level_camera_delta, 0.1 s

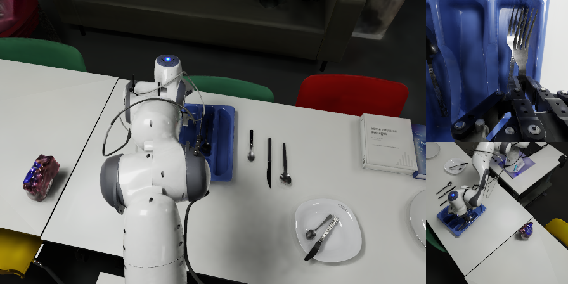R -163 1034 750, -9 100 1, -99 -9 7, 13. Camera 1110, 0 84 55, 100 0 0

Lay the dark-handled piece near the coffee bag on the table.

R503492494499501499488
